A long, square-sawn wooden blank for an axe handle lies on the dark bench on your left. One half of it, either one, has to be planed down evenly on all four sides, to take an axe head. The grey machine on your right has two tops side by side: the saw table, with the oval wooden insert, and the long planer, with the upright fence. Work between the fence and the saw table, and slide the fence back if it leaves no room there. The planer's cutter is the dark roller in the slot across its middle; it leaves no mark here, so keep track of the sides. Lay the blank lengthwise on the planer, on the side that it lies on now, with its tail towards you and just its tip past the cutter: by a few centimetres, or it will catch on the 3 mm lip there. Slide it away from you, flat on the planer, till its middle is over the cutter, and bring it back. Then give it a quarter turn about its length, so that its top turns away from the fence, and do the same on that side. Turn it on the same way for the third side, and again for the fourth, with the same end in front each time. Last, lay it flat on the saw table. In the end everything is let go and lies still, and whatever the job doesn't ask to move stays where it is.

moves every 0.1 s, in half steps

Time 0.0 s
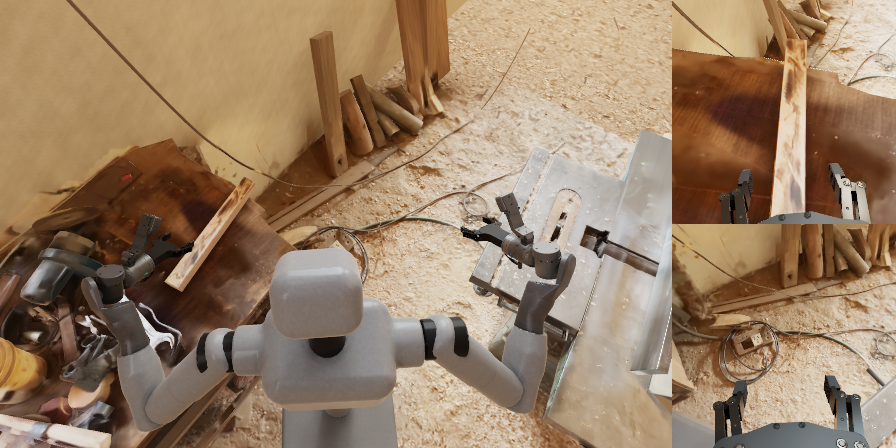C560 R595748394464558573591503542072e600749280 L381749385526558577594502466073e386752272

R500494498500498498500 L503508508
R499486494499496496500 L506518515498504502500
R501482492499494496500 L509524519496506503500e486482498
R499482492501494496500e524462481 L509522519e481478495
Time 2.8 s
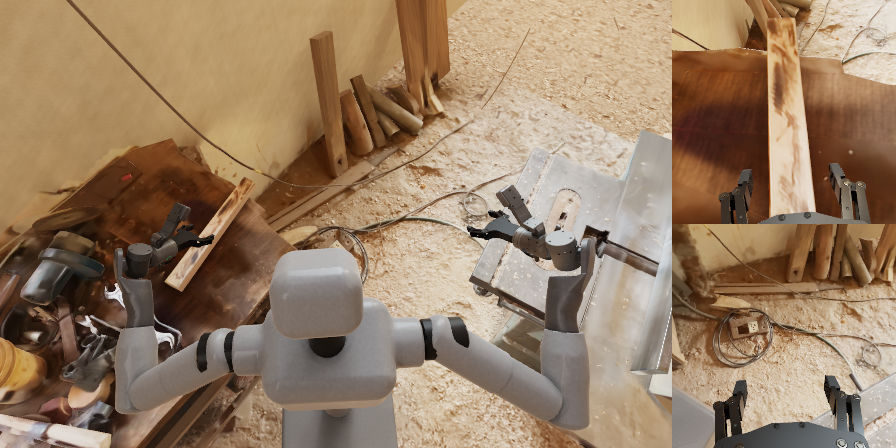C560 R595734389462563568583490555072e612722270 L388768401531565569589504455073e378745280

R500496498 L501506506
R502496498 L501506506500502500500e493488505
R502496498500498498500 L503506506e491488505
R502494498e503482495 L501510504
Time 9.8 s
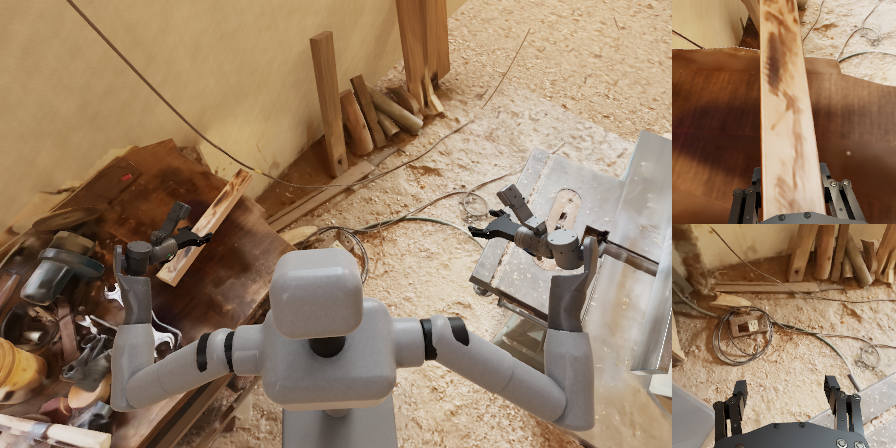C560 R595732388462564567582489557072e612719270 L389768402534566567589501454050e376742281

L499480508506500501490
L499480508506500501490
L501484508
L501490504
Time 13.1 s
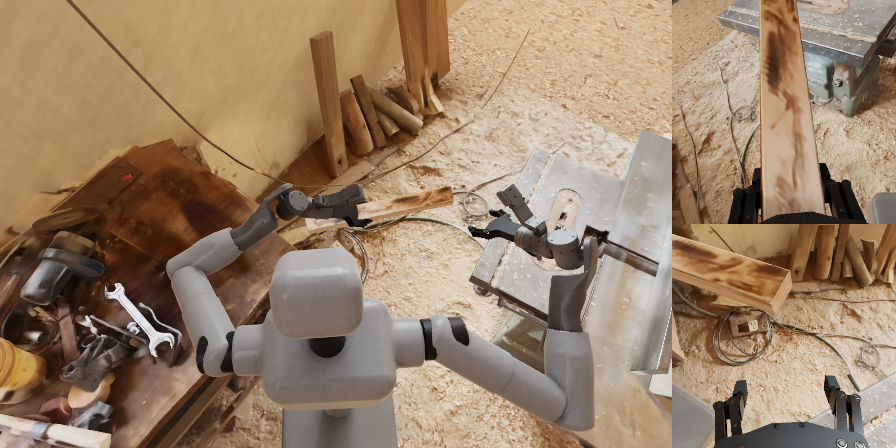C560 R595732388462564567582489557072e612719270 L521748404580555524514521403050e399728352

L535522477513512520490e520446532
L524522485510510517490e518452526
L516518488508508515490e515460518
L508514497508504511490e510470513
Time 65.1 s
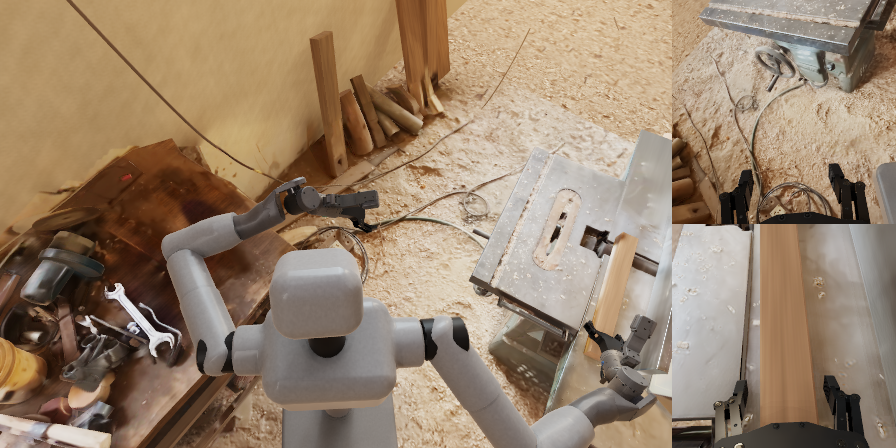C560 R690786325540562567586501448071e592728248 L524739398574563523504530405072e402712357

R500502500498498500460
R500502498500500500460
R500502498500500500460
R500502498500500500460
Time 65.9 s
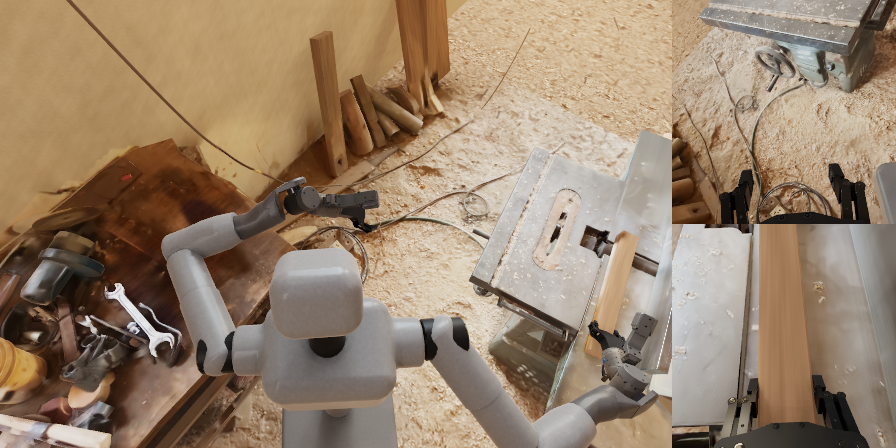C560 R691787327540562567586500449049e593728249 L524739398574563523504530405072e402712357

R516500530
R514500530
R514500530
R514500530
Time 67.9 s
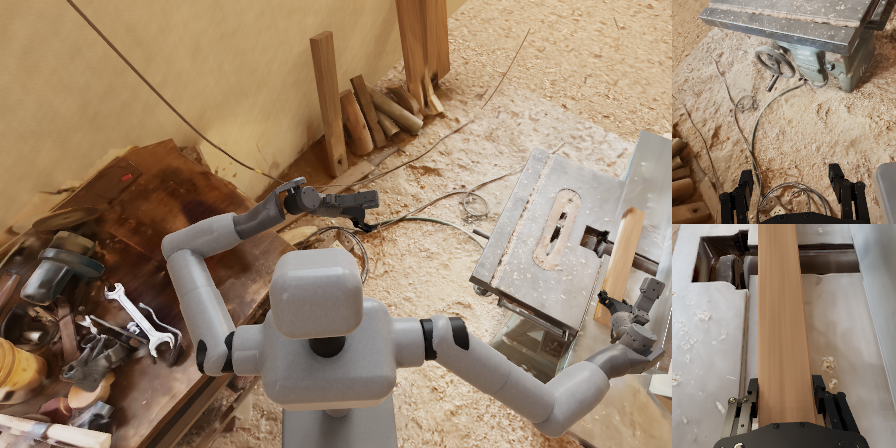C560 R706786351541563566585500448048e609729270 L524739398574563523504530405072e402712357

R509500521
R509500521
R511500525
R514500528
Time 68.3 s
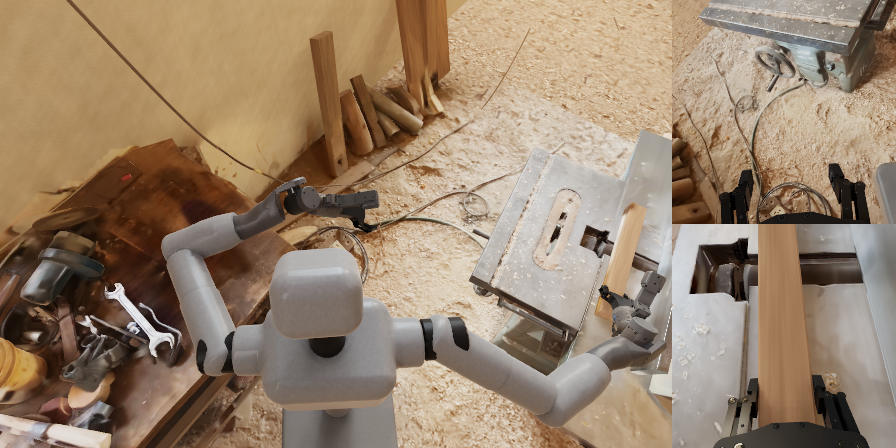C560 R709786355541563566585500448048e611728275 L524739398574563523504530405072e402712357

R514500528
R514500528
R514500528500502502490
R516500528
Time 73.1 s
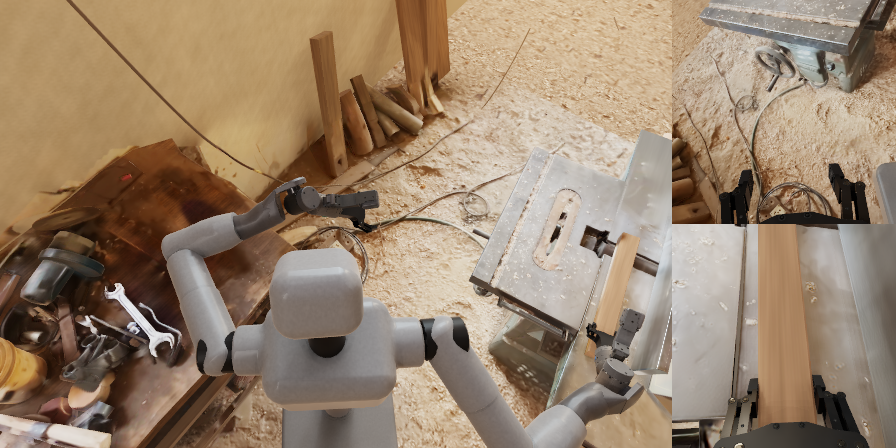C560 R690786325550562561584484448048e589728245 L524739398574563523504530405072e402712357

R500494498479500467490
R500494500479500467490
R500494500480500468490
R498496500480500468490
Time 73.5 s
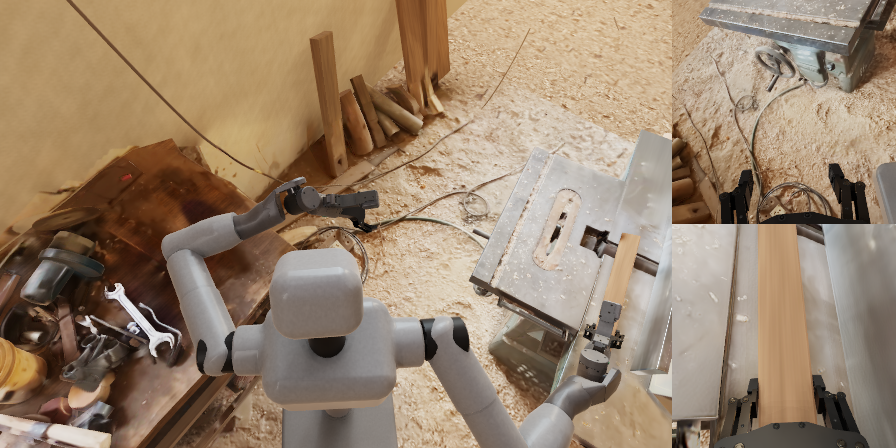C560 R691785325564557551576457452048e586728243 L524739398574563523504530405072e402712357

R498496500479500467490
R498498500481500466490
R498498502482500468490
R500500502482500468490
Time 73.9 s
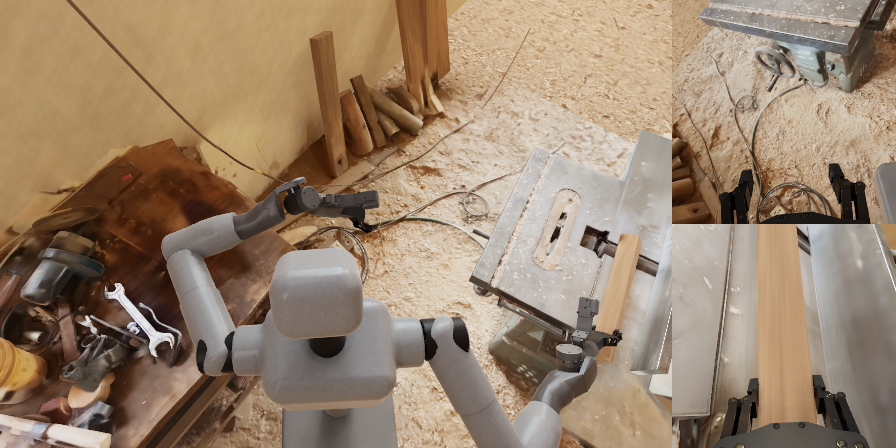C560 R691785324579545542561430462048e584729243 L524739398574563523504530405072e402712357

R500500502479500467490
R500502502480500468490
R499502506482500468490
R499502506489500481490
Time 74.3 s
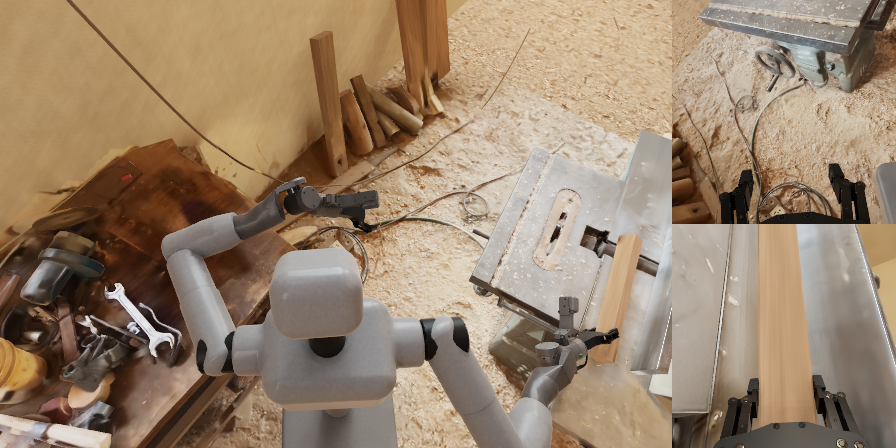C560 R691785324587532537543414473048e585730244 L524739398574563523504530405072e402712357

R501500504
hold
hold
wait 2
R500500502500500500514
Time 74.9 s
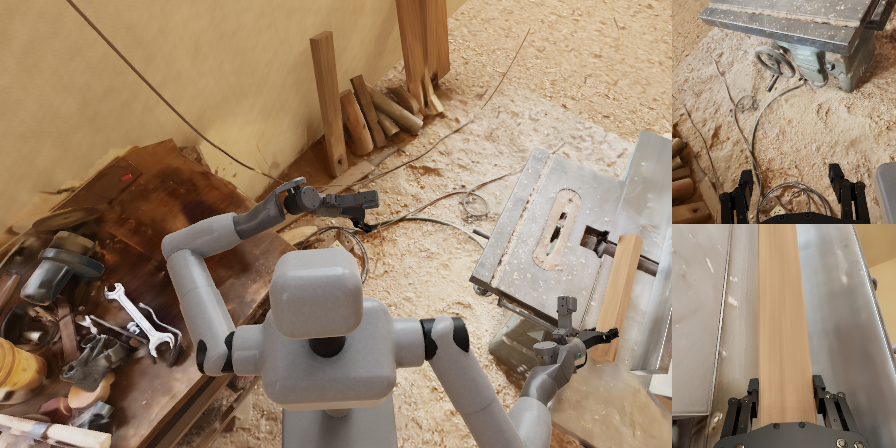C560 R691785324588531536542413473049e585731244 L524739398574563523504530405072e402712357

R500500502500500500507
R498500502500500500506
R496506501
R498506500
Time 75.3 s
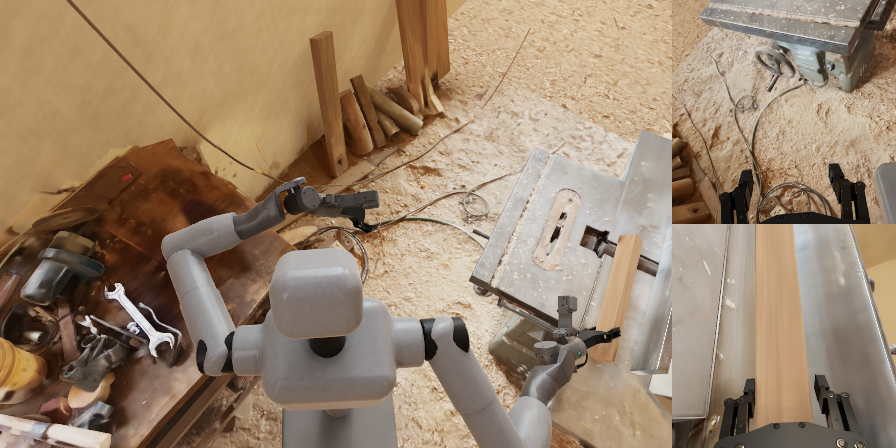C560 R692784324588531536542413473055e585731244 L524739398574563523504530405072e402712357

R498504500
R489498506
R479492511
R476486513
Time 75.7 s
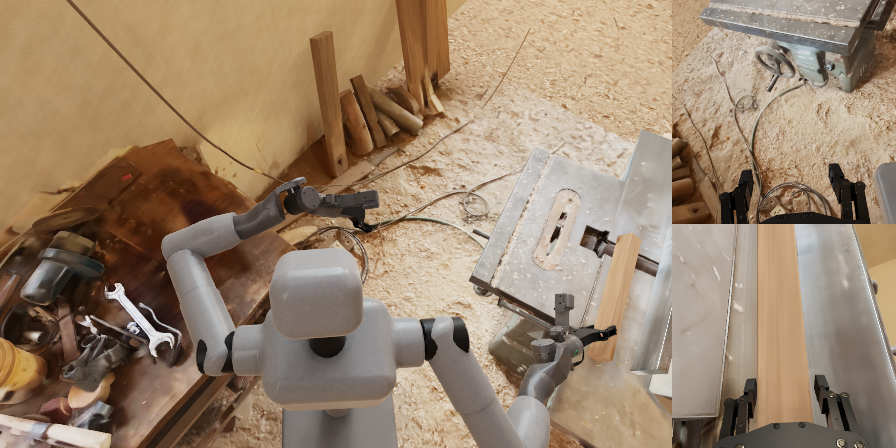C560 R689784326587532536543414474055e584731244 L524739398574563523504530405072e402712357

R481482511
R491480507509500509500
R496480503517500520500
R504478497519500524500
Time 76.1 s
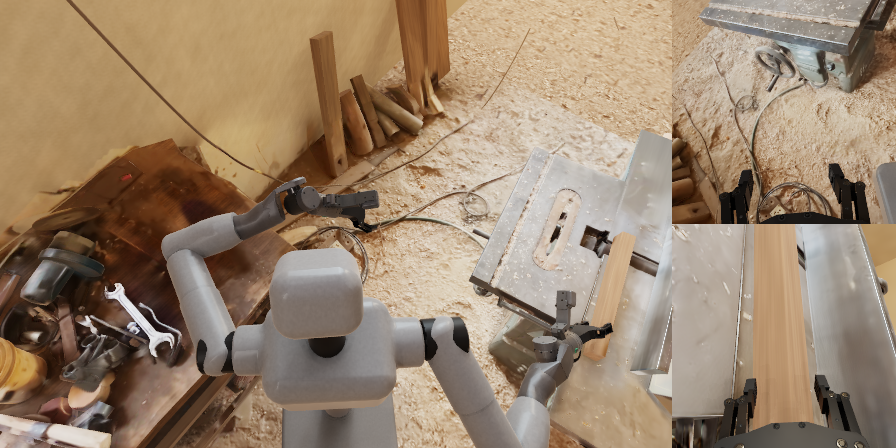C560 R686783328583540539553421468055e583730242 L524739398574563523504530405072e402712357

R509480495518502526500
R513482492518502528500
R515482490520502528500
R515482490520502526500
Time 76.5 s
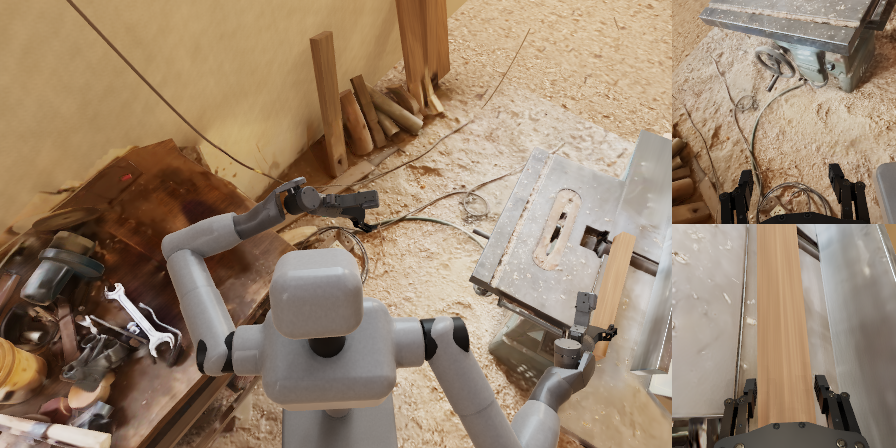C560 R686782328573552546569441458055e583728241 L524739398574563523504530405072e402712357

R515484490520502526500
R517484492520502528500
R517482492518502528500
R517484490518502526500
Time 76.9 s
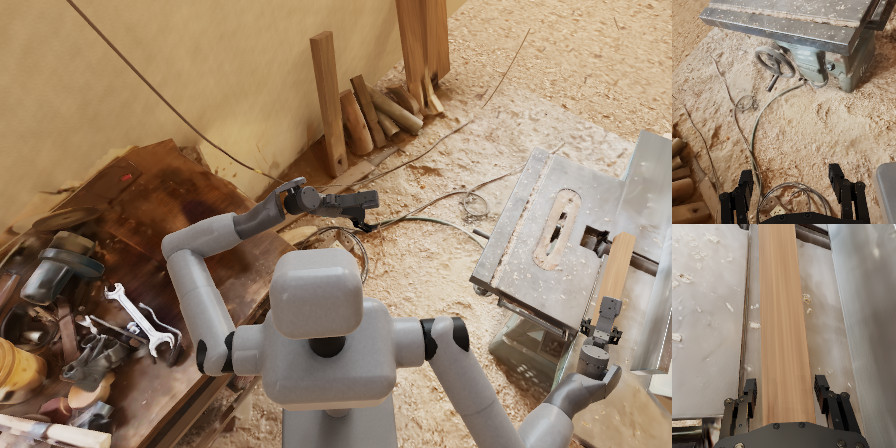C560 R687781327560560553579464451055e585727242 L524739398574563523504530405072e402712357

R517486490518502526500
R517486490518502528500
R517486492518502528500
R517486490518504528500
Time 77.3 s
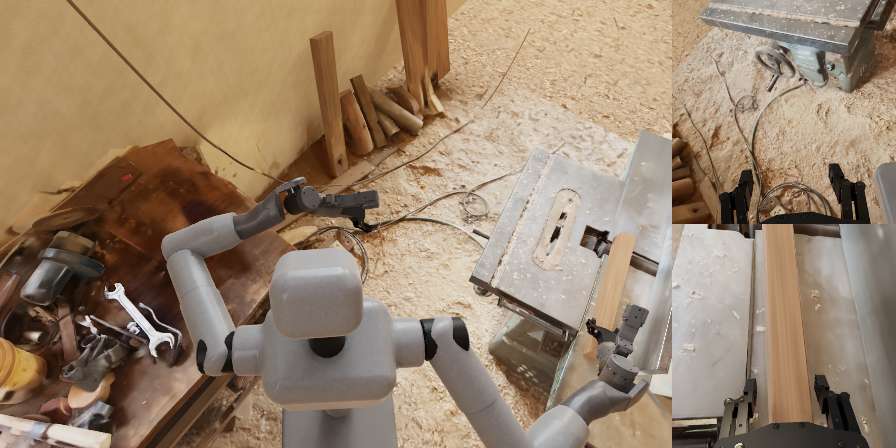C560 R688780326548563561584486448055e588726244 L524739398574563523504530405072e402712357

R515488490518504528500
R513490494512502514500
R513492494
R508494499
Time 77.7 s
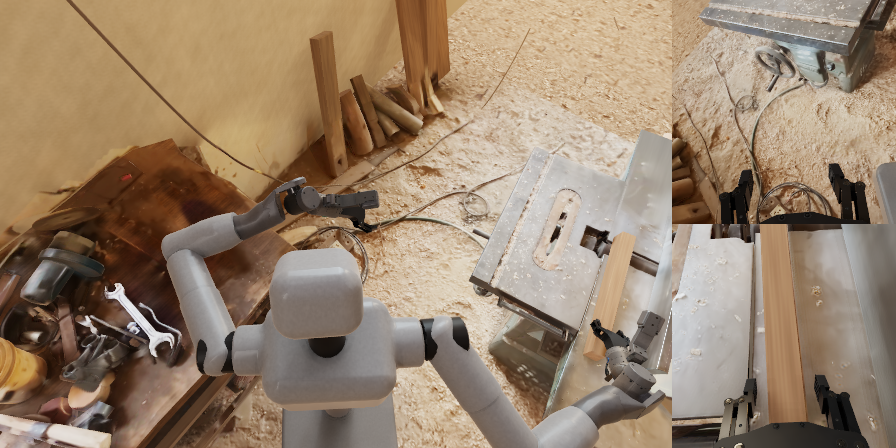C560 R689779325540564566585502447055e591725246 L524739398574563523504530405072e402712357

R506494499
R506492501
R506494499
R504494499
hold
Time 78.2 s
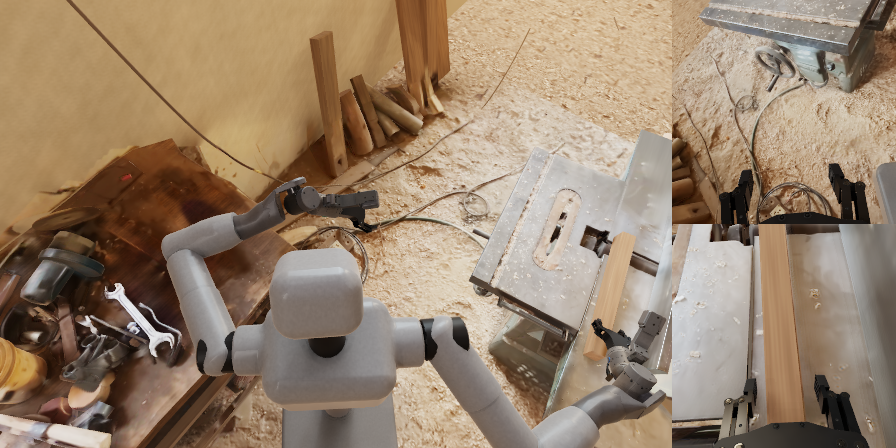C560 R690779325541563566584501446055e591725246 L524739398574563523504530405072e402712357

hold
hold
hold
R500506500500500500517
R500510498500498500517
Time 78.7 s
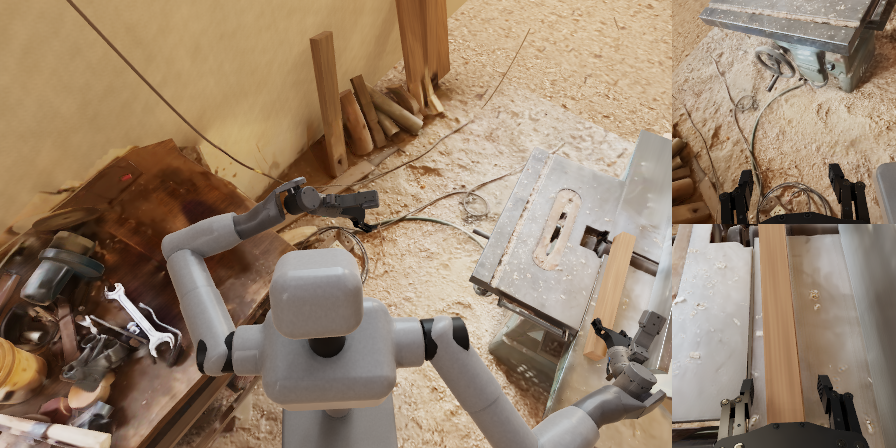C560 R690779325541563566585501447065e591725246 L524739398574563523504530405072e402712357

R498514498500498500511
R498512500
R498512502
R498512500
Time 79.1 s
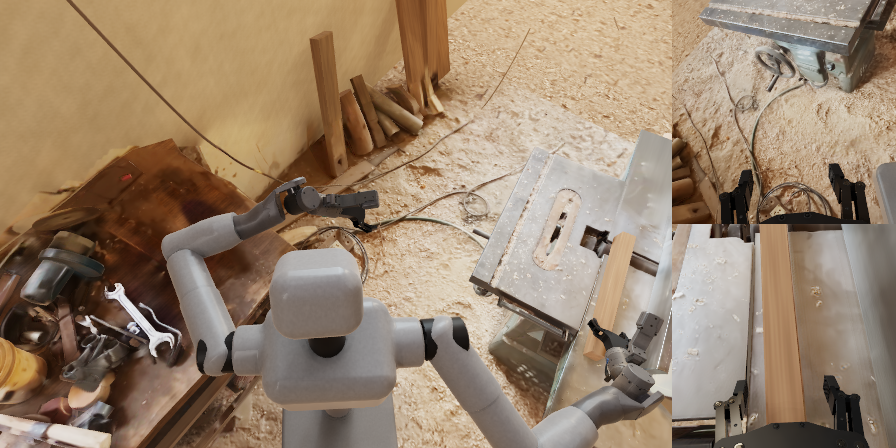C560 R689781325540563566585501447071e591726246 L524739398574563523504530405072e402712357

R498510500498498502500
R498510500
R500510500
R498512498
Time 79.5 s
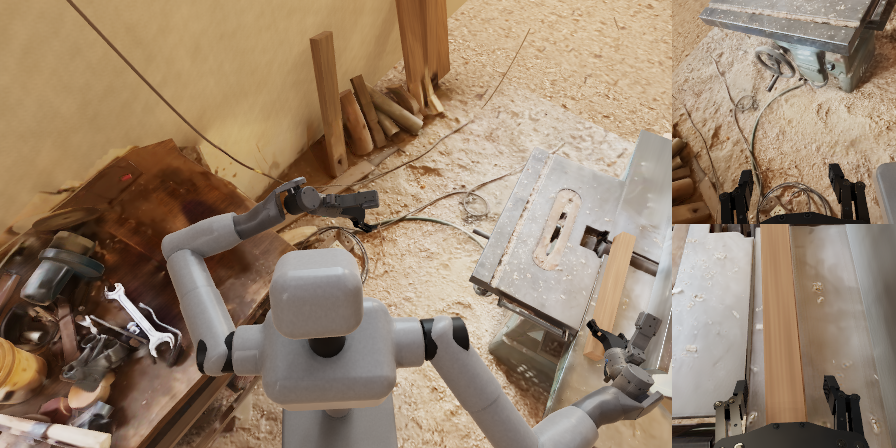C560 R689782325539564566585501448071e592726247 L524739398574563523504530405072e402712357

R498510500500498500500
R498512500
R498512500
R498510502
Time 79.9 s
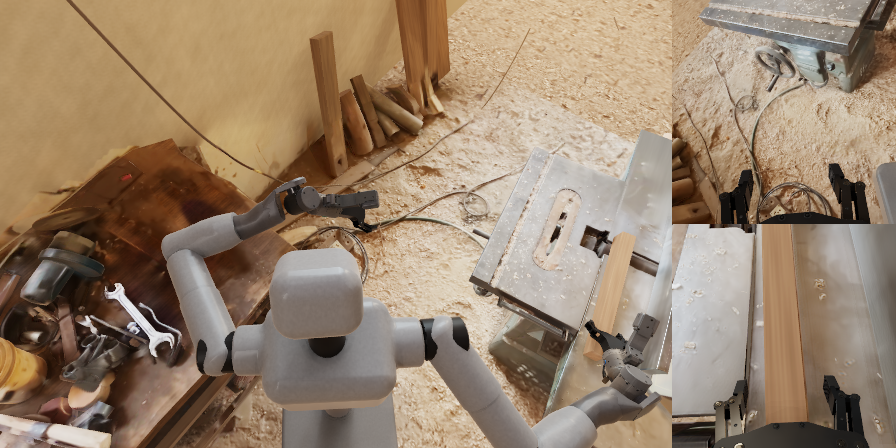C560 R689784325539564566586501448071e592726247 L524739398574563523504530405072e402712357

R498506502
hold
hold
hold
R500502502500498500460
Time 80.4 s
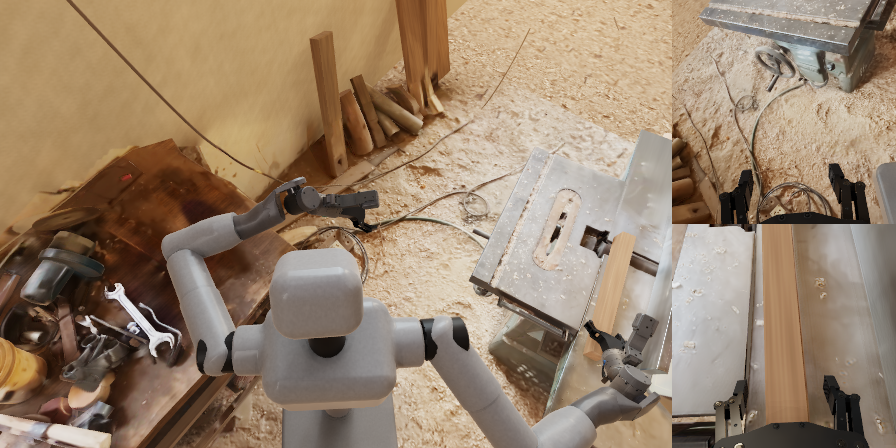C560 R689784325539564566586501448071e592727247 L524739398574563523504530405072e402712357

R500500500500498500460
R500500500500500500460
R500500500500500500460
R500500500500500500463
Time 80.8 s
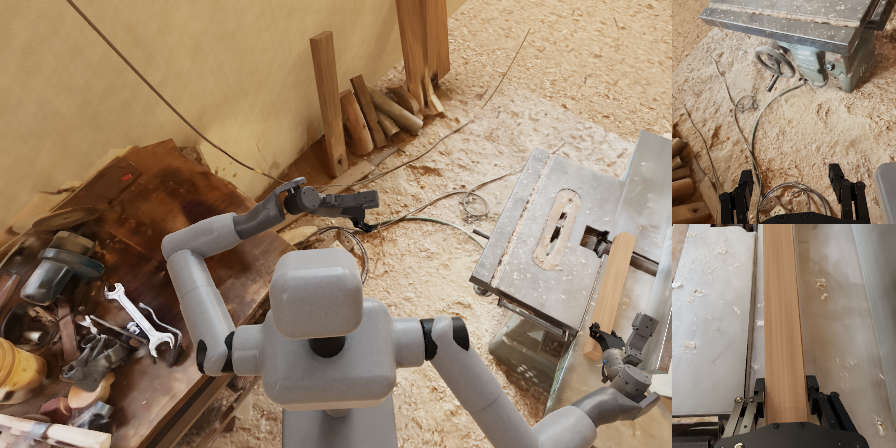C560 R689784325539564567586501449037e592727247 L524739398574563523504530405072e402712357

R500500498500500500463
R500500498500500500463
R507500509
R513500518
R518500528
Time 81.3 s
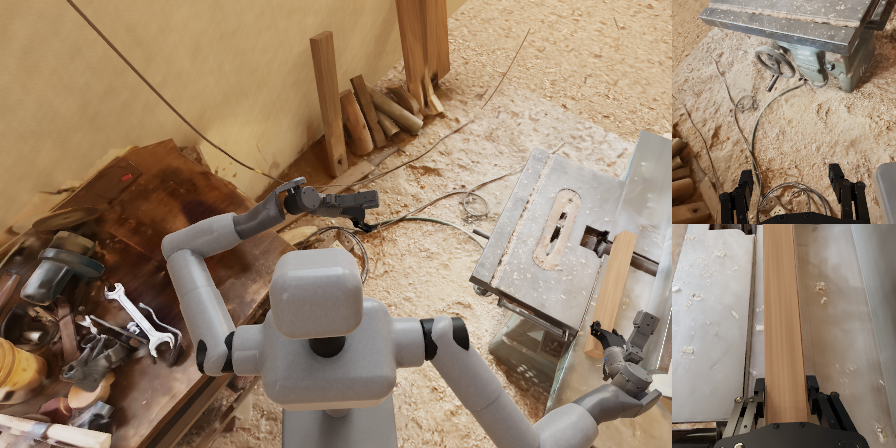C560 R690784327539564567586501449038e594727249 L524739398574563523504530405072e402712357

R516500528
R516500528
R516500528
R516500530
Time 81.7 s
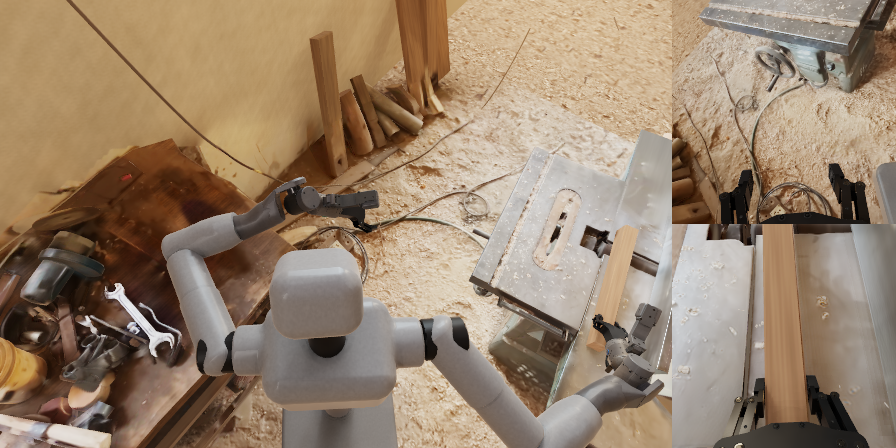C560 R694784332539564567586501449038e597727252 L524739398574563523504530405072e402712357

R511500521
R511500521
R513500524
R516500528500502500490
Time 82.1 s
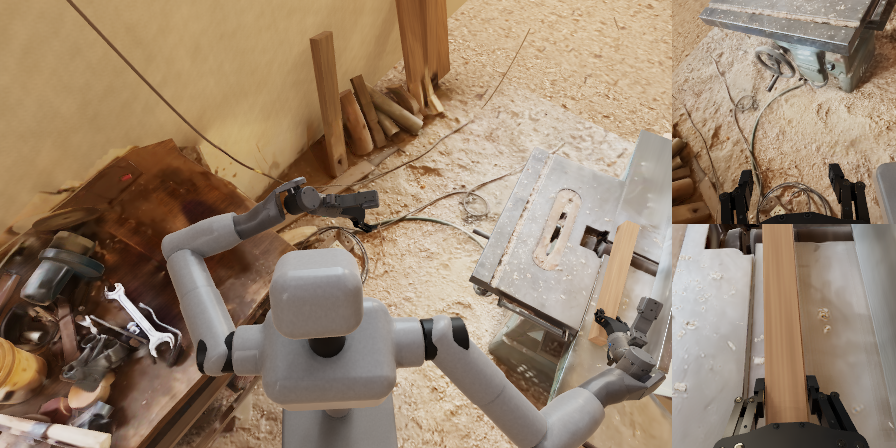C560 R696784336539564566586501449038e600728256 L524739398574563523504530405072e402712357

R516500528
R516500528
R516500528
R516500528
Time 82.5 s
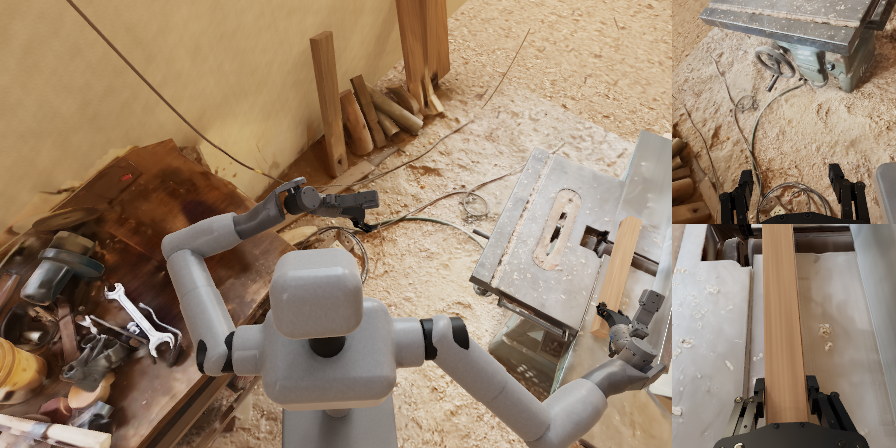C560 R700784341539564566585501448038e603728260 L524739398574563523504530405072e402712357

R511500521
R511500521
R515500524
R516498528
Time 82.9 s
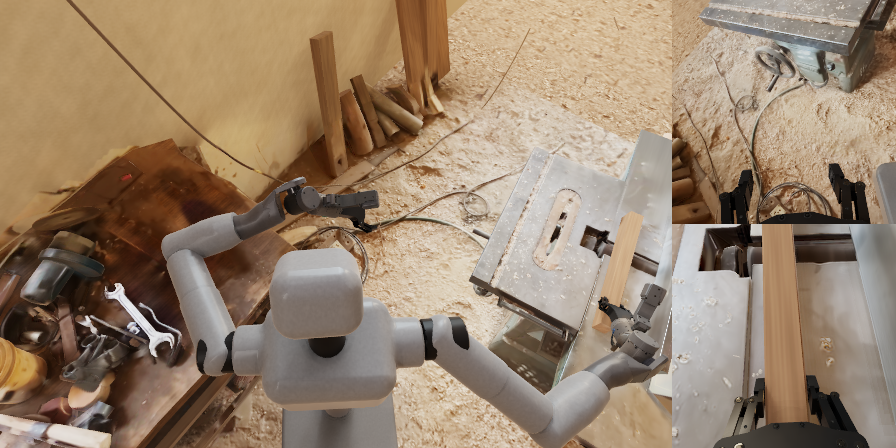C560 R702784345539564566585501448038e606728264 L524739398574563523504530405072e402712357

R516500528
R516500530500502500490
R516498530
R516498528
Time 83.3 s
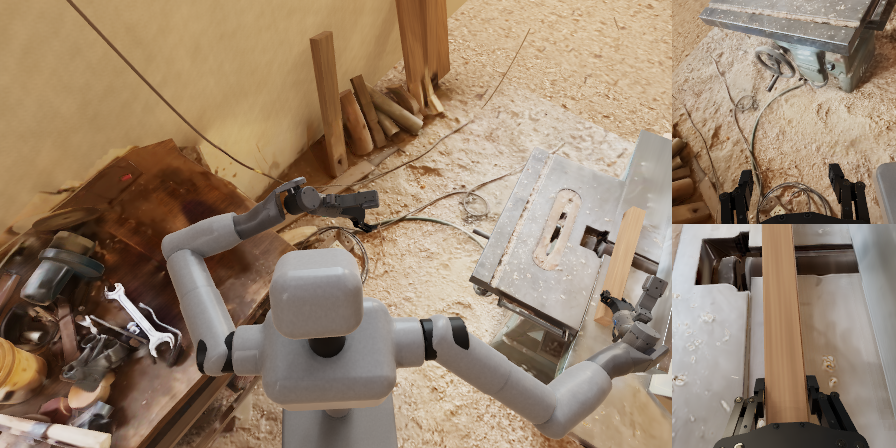C560 R706784351540564566585501447038e609727270 L524739398574563523504530405072e402712357

R511498521
R511498521
R513498524
R516498528
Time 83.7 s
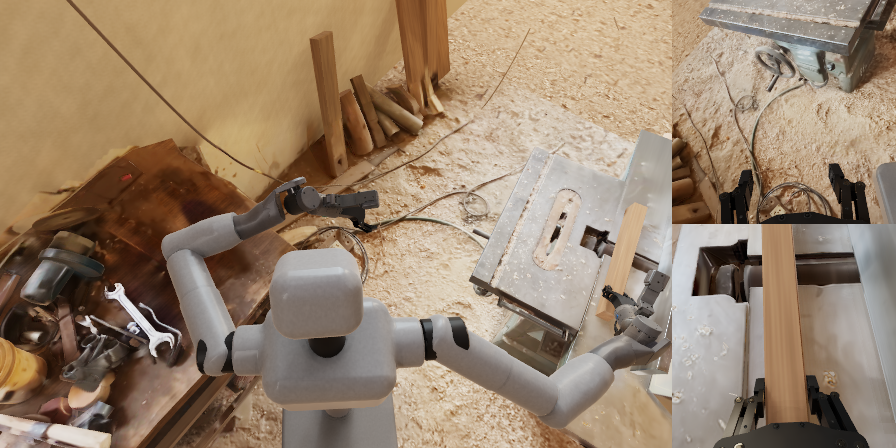C560 R708784354540564565585501447038e612727274 L524739398574563523504530405072e402712357

R516498530
R516498530
R516498528502502500490
R516498528
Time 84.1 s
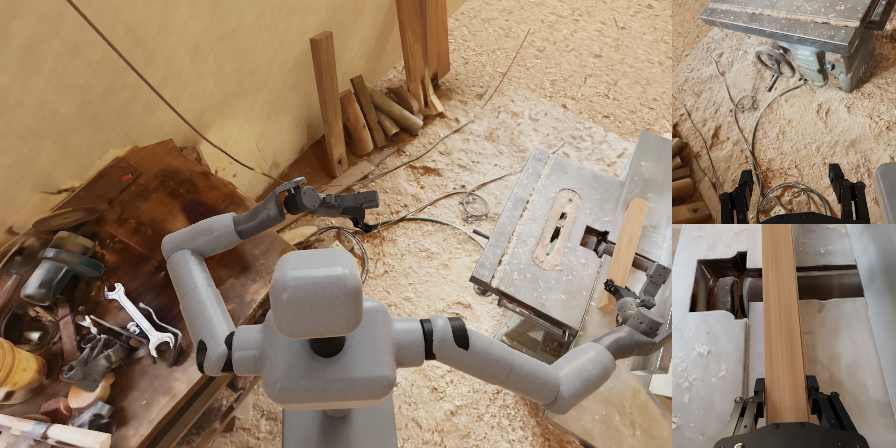C560 R712784360541564565584501446038e614726280 L524739398574563523504530405072e402712357

R511498521
R504498512
R501498504
R493498493
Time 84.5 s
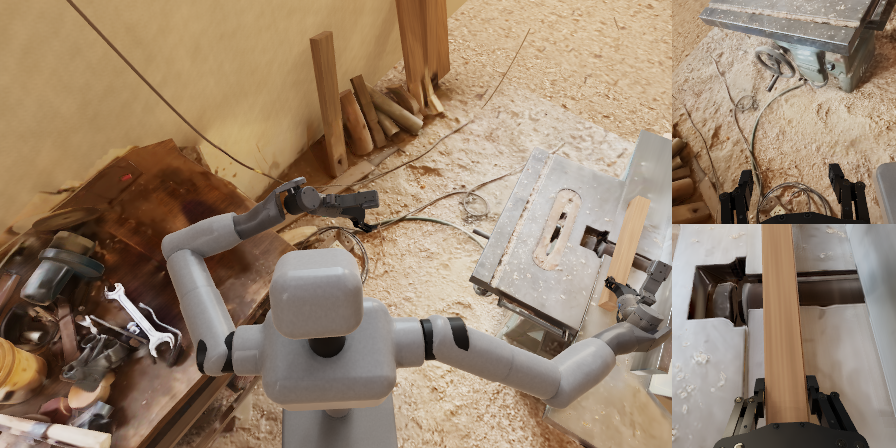C560 R713784361541564565584501446038e615726283 L524739398574563523504530405072e402712357

R488498484
R485500476
R484500474
R484500472
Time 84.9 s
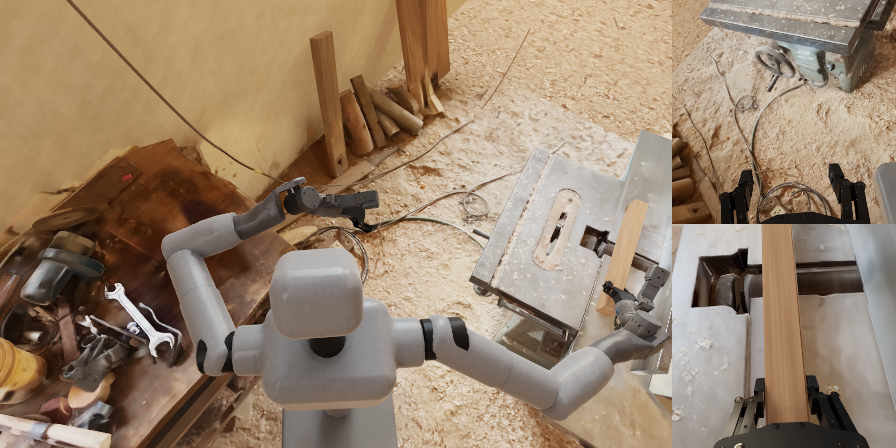C560 R710784357541563566584502446038e613727277 L524739398574563523504530405072e402712357

R484498472
R484498472
R491498481
R491498481
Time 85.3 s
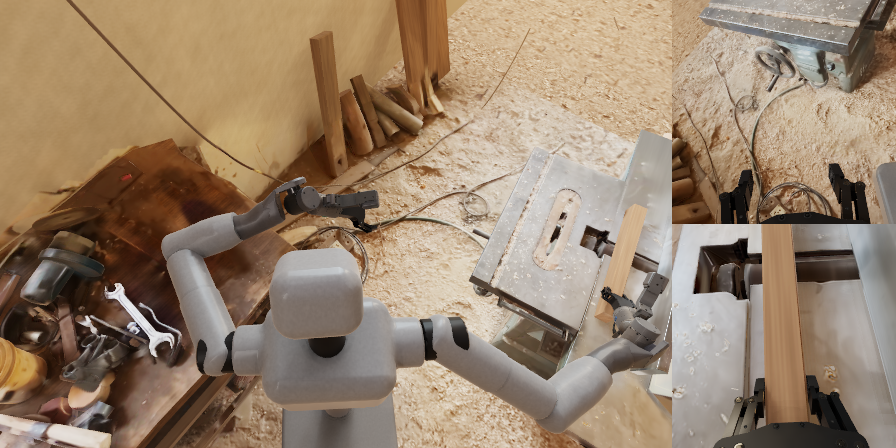C560 R707784353541564566584502446038e610728272 L524739398574563523504530405072e402712357

R487498478
R484498474
R484498474
R484498474
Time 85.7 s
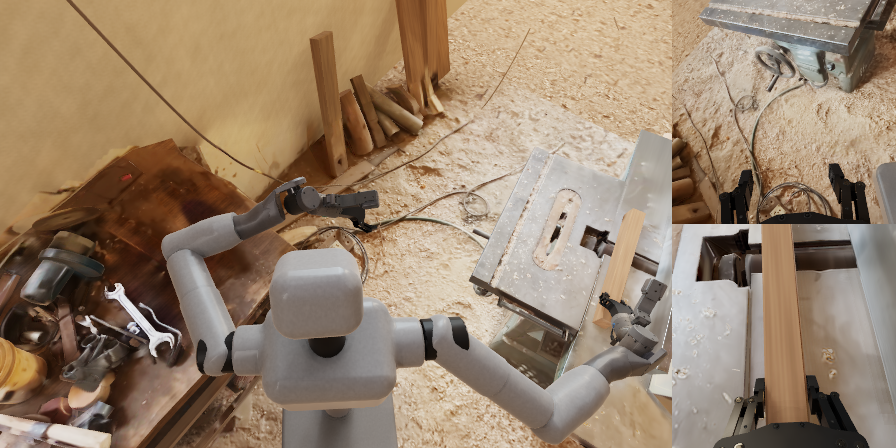C560 R703784348541564566584502446038e607728266 L524739398574563523504530405072e402712357

R486498474
R486498474
R489498481
R489498481
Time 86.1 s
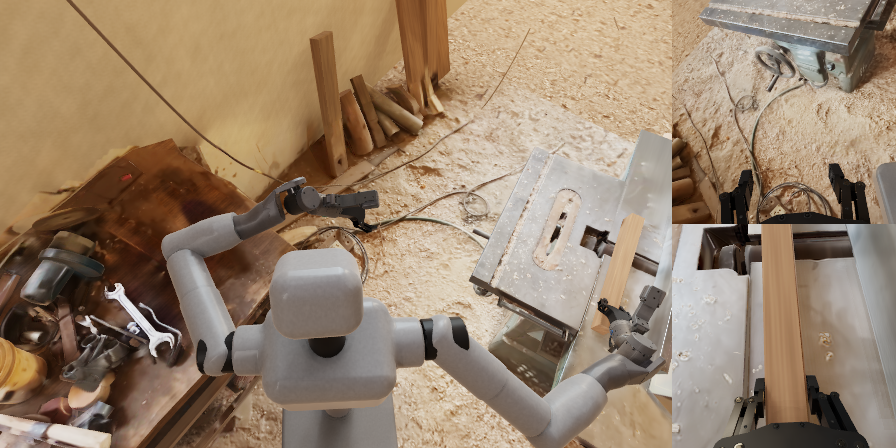C560 R701784343541563566584502446038e604729262 L524739398574563523504530405072e402712357

R487498478
R484498474
R484498474
R484498474
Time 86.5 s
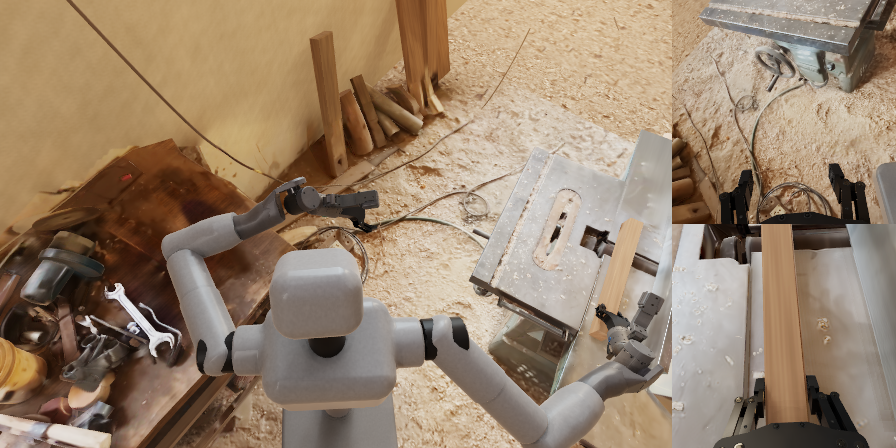C560 R698784339541563566584502446038e601729257 L524739398574563523504530405072e402712357

R484498474
R486498474
R489498481
R492498483
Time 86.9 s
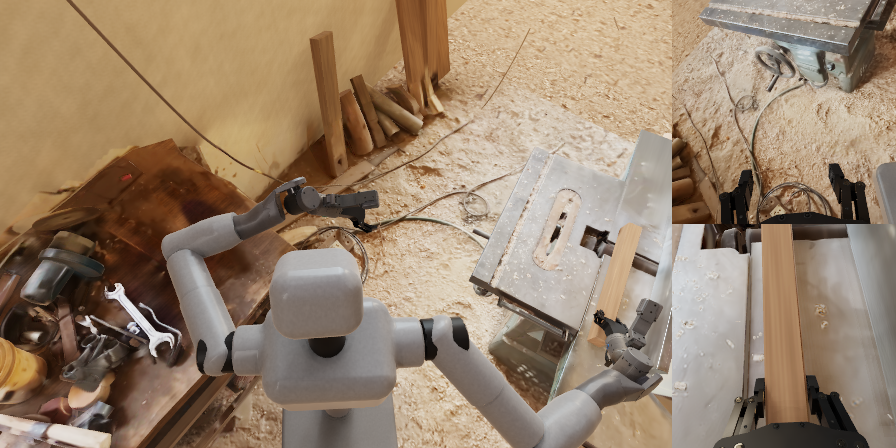C560 R695784335541563566584502446038e598728254 L524739398574563523504530405072e402712357

R492498483
R491498481
R492498483
R492498485
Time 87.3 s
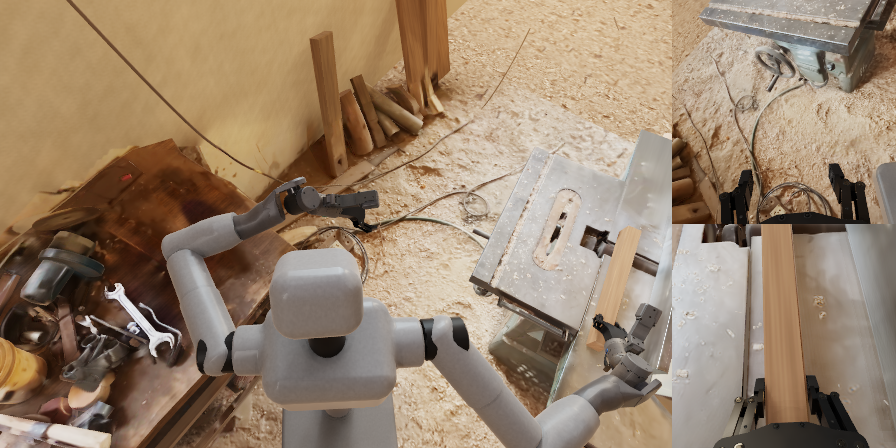C560 R693784331541563566584502446038e596728252 L524739398574563523504530405072e402712357

R492498487
R492498489
R494498489
R495498491
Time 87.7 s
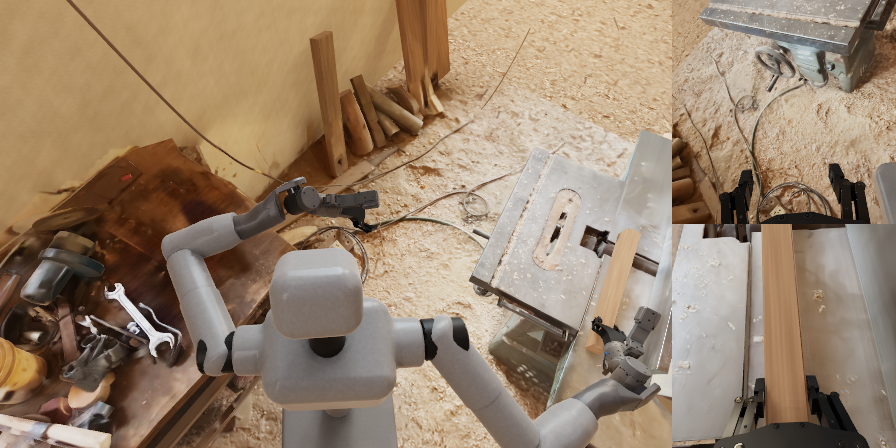C560 R692784329541563566584502446038e594728250 L524739398574563523504530405072e402712357

R497498490
R497498490
R497498490
R495498493
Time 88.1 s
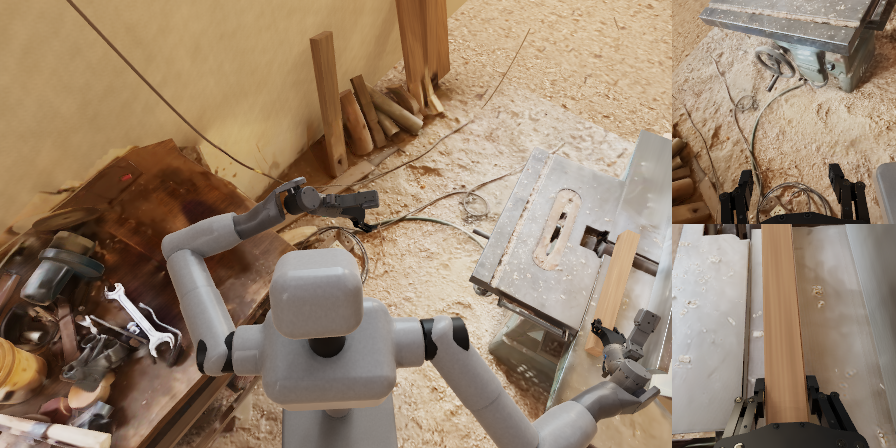C560 R691784328541563566584502446038e593728249 L524739398574563523504530405072e402712357

R495498493
R497498490
R497498490
R497498490
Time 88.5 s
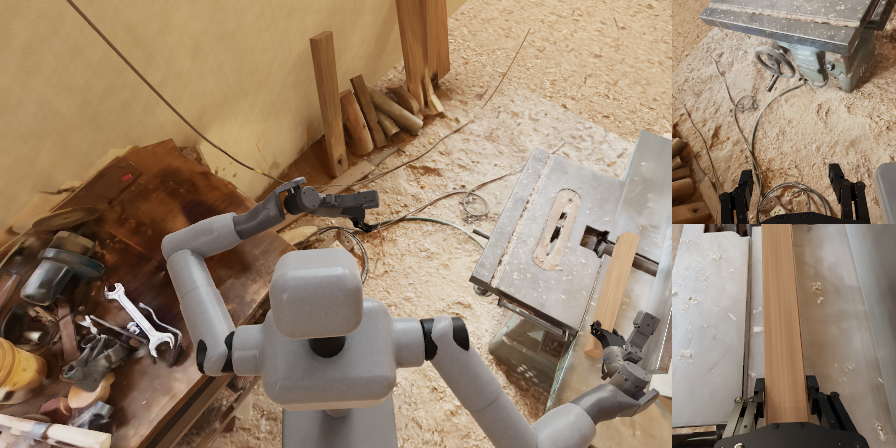C560 R690784326541563566584502446038e592728248 L524739398574563523504530405072e402712357

R497498492
R497498492
R497498494
R497498496
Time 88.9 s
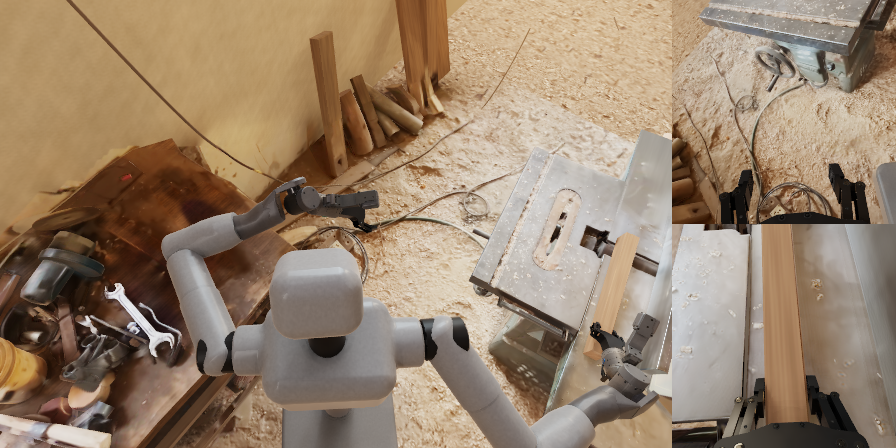C560 R690784325541563566584502446038e592728247 L524739398574563523504530405072e402712357

hold
hold
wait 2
R502498500500500500535
R502498500500500500535
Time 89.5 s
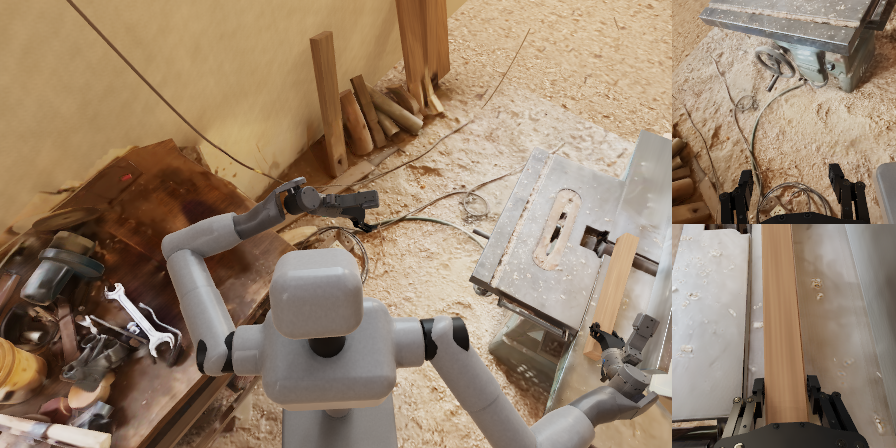C560 R690784325541563566584502446050e591727247 L524739398574563523504530405072e402712357

R502498500500500500531
R500500500500500500512
hold
hold
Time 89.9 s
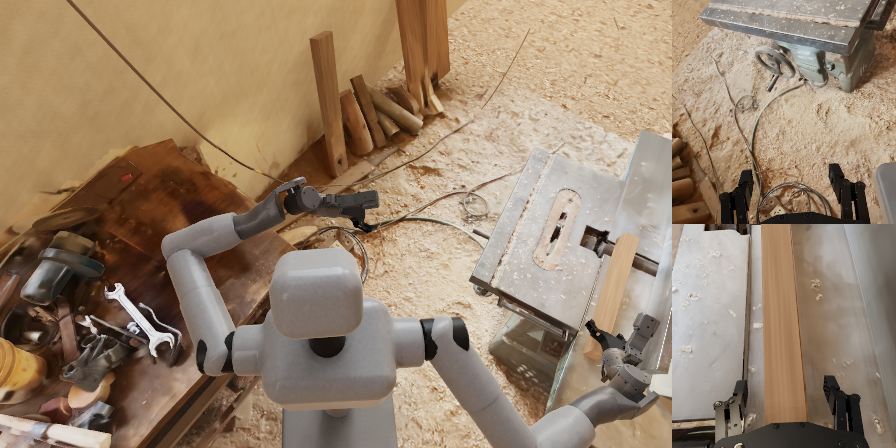C560 R690784325541563566584502446071e591727247 L524739398574563523504530405072e402712357

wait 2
R505502509
R513502520
R516504528
R516504528
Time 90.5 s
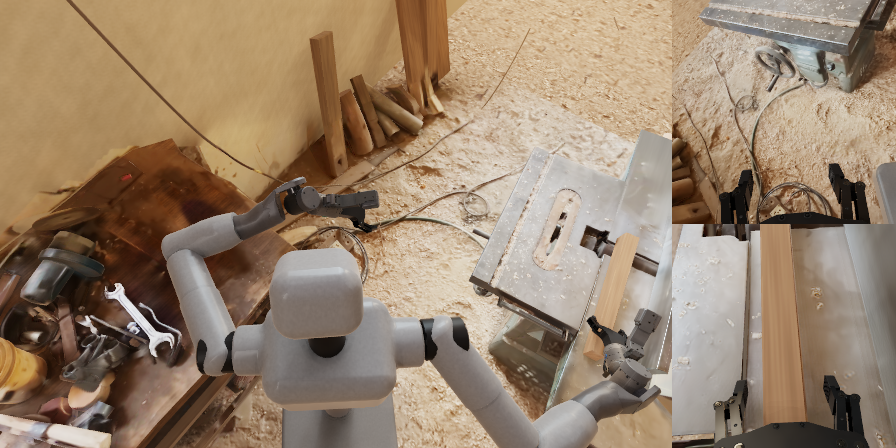C560 R692784329541563566584501446071e594728250 L524739398574563523504530405072e402712357

R514504526498500502500
R514504526
R516502528
R516504526
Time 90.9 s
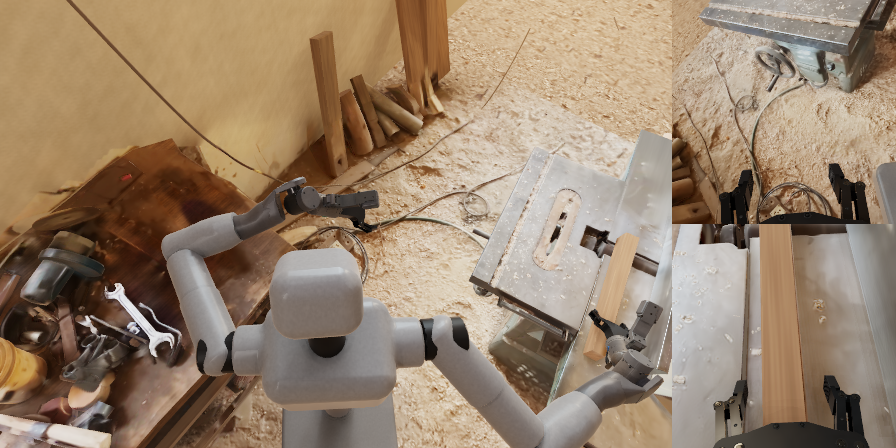C560 R695785333540564565584501446071e598728253 L524739398574563523504530405072e402712357

R514504528
R514504526
R514504528
R516504526
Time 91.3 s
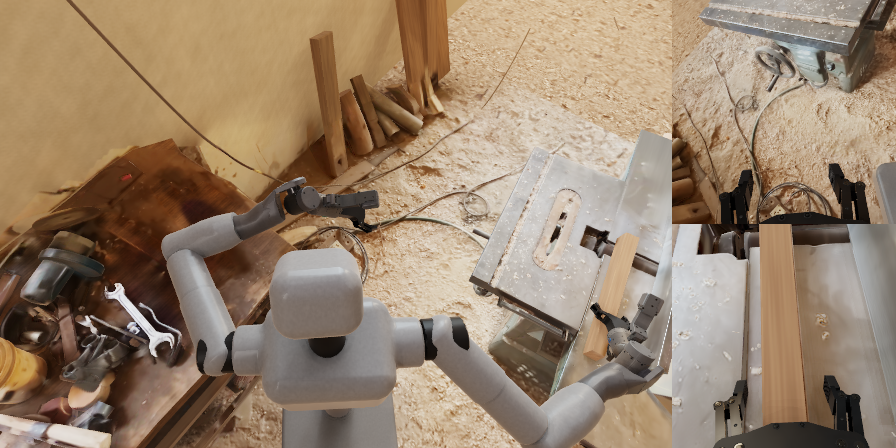C560 R698785339540564565584501446071e602728258 L524739398574563523504530405072e402712357

R516504528498500502500
R516504528
R514502528
R513504524
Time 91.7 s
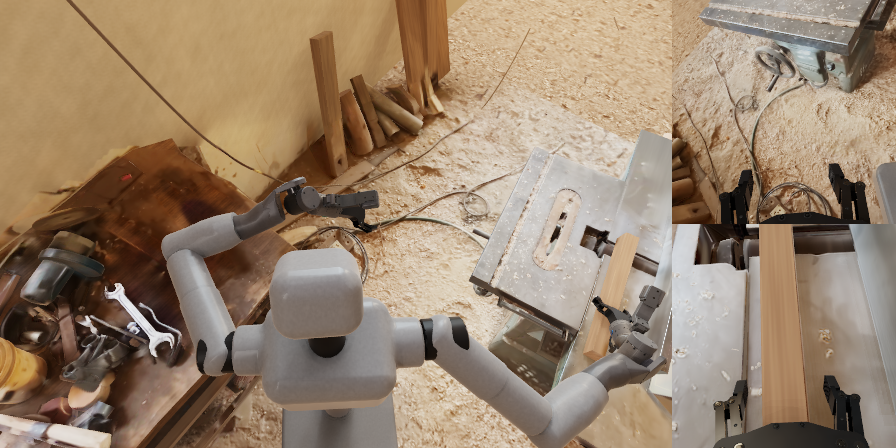C560 R702786344540565564584502446071e605728263 L524739398574563523504530405072e402712357

R508502517
R508502515
R510502517
R511502521
